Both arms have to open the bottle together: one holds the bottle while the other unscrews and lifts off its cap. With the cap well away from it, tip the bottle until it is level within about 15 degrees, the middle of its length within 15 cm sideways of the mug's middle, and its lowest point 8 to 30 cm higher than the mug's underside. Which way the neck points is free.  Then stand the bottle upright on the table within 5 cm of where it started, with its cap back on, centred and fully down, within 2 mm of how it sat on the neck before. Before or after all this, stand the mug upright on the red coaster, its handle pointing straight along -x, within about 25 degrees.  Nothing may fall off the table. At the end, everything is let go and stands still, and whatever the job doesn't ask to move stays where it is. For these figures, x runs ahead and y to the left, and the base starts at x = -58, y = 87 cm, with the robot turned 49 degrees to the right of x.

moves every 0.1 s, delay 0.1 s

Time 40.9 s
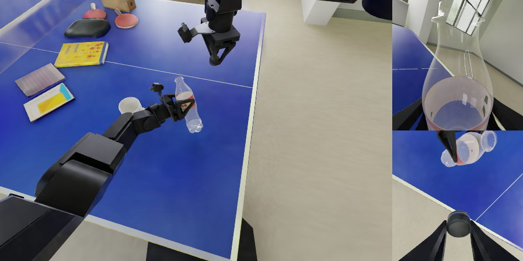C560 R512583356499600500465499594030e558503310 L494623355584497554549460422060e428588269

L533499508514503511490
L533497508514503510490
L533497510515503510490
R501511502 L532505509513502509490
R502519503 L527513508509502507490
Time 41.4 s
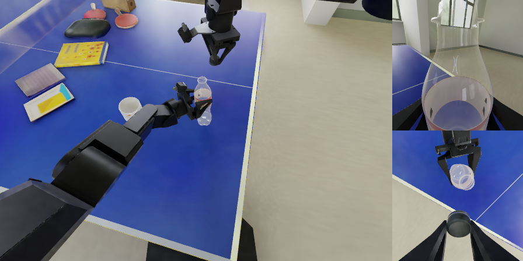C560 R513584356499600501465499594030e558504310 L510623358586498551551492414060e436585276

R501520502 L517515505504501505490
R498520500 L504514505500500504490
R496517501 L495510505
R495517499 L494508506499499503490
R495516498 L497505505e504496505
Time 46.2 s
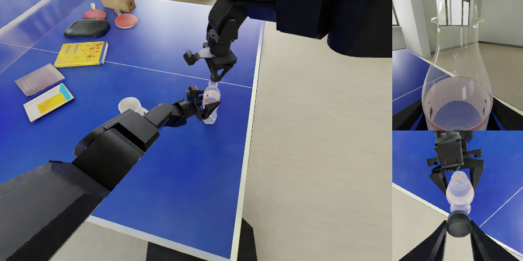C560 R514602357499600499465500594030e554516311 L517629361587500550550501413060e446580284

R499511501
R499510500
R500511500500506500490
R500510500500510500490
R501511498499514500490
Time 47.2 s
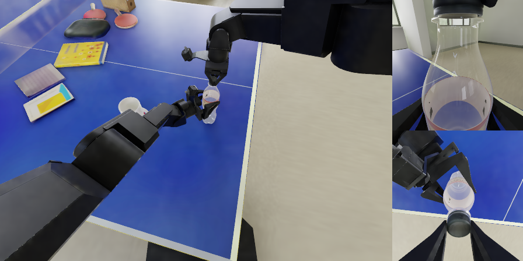C560 R513607358499600499519501598030e561523310 L516629361586500551551501414060e446580284

R502504498500538501490e520517496
R502504498500539502490
R502503499500538500490
R503504499499539500490
R503504500499539500490
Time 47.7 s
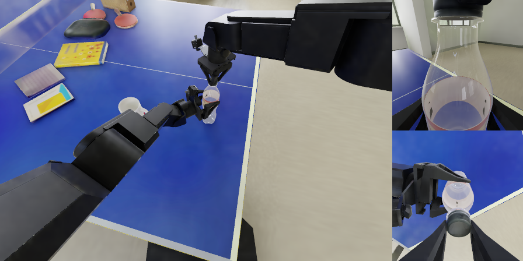C560 R513607358499600500580501559030e567528309 L516629361586500551551501414060e446580284

R502504501499539500490
R502503501500522500490
R503504501500505500490
R503504501
R503504501
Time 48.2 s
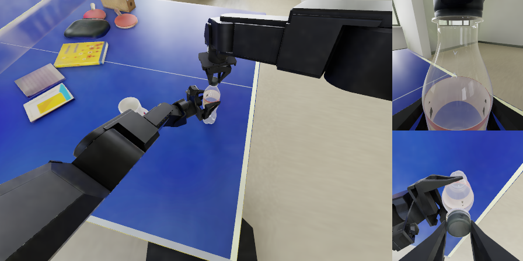C560 R513607357498600499597502523030e566531309 L517629361586500551551501414060e446580284

R503504501
R503504501
R503504501
R503504501
R503504501500501500527
R503504501500501500527
R503504501500501499524
R502502501500501499505
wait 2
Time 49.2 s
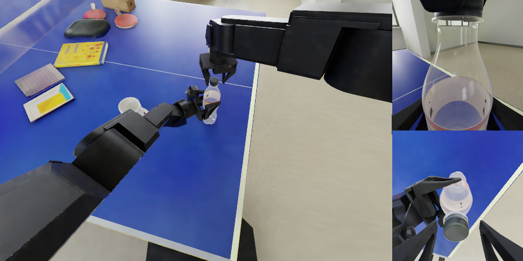C560 R514608358499600499598502522055e566532309 L517629361587500550550501413060e446580284

hold
R499490500
R499480500
R497467501
R497454503
R497461503502498501500
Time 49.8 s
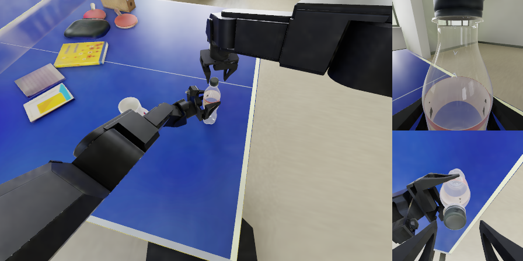C560 R515602357500600498598500520055e567529309 L517629360587500550550501413060e446580284

R496474501
R496488498e500485501
R497492499e500487501
R501491503503499499500
R499493501
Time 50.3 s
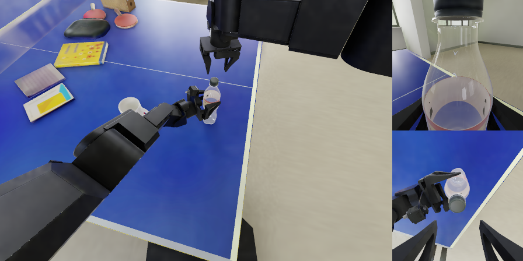C560 R514595357499600498598502520055e568522309 L517629360587500550550501413060e446580284

R499494499
R499494500
R500495501
R500497501
hold
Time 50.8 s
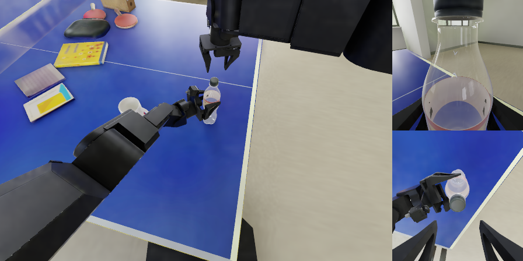C560 R514593358498600499598502521055e568521309 L517629360587500550550501413060e446580284

L500500500500500500537
L499500500500500500537
L500500501501500500532
L502496501501500499512
L501497501
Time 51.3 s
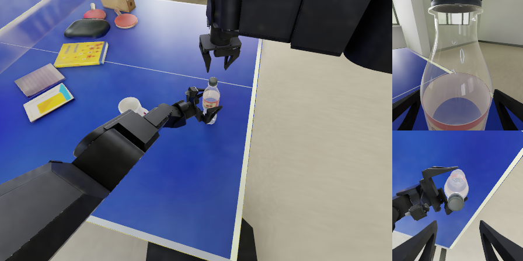C560 R514593358499600499598502521055e568521309 L516630360586501550550500414094e446580284

L502494501
L503496500
L495494496
L486492491
L471491485
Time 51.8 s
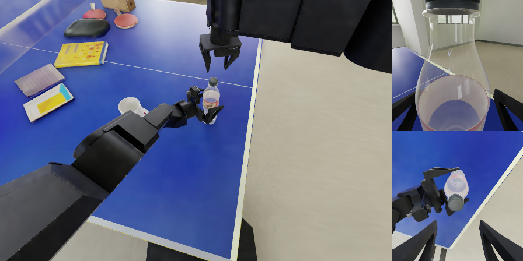C560 R514593358499600499598502521055e568521309 L517629359587501550550500413095e444582282

L462491485
L467487487
L484487493
L489488494
L488491493
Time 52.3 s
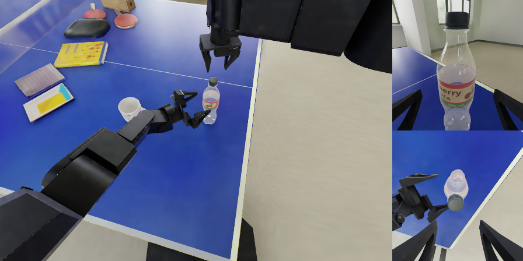C560 R514593358499600499598502521055e568521309 L505626353587501550550500413095e430588271

L481495493
L481497495
L486496496
L490495496
L491498497
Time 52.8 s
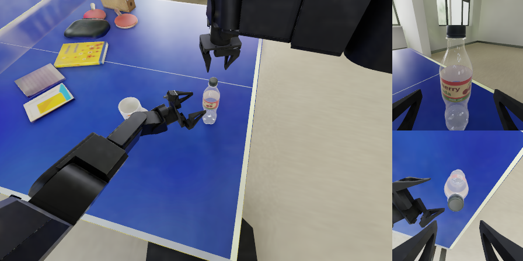C560 R514593358499600499598502521055e568521309 L501624350587500550550500413095e425589267

L489498497
L488498497
L488498497
L491499498
L493500499
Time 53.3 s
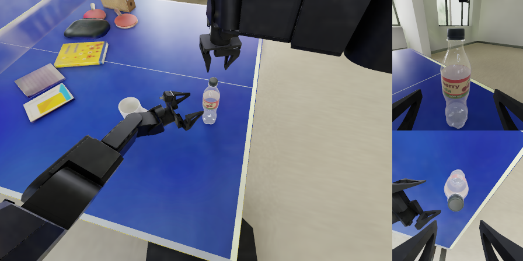C560 R514593358499600499598502521055e568521309 L498623349587500550550500413095e423589265

L495500500
L495500500
L495500500
L495500500
L495501500
L497501500
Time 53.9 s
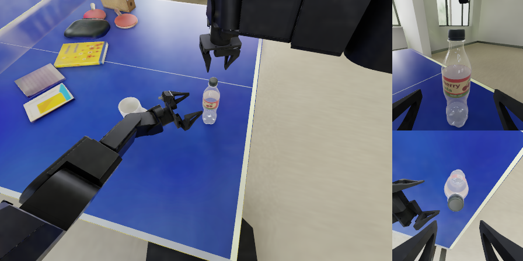C560 R514593358499600499598502521055e568521309 L497622348587500550550500413095e422589264

hold
hold
hold
hold
hold
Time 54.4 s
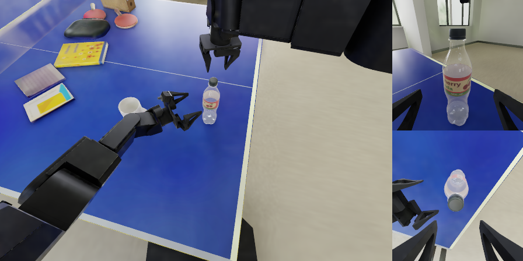C560 R514593358499600499598502521055e568521309 L496623348586500550550500414095e422589264

hold
hold
hold
hold
hold
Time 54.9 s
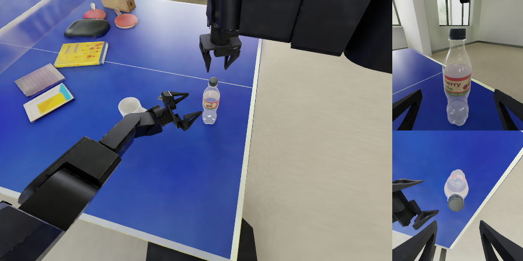C560 R514593358499600499598502521055e568521309 L496623348586500550550500414095e422589264

hold
hold
hold
hold
hold
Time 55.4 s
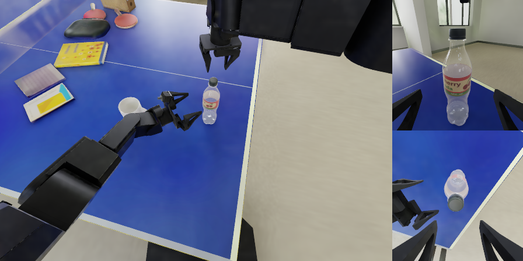C560 R514593358499600499598502521055e568521309 L496623348586500550550500414095e422589264

done
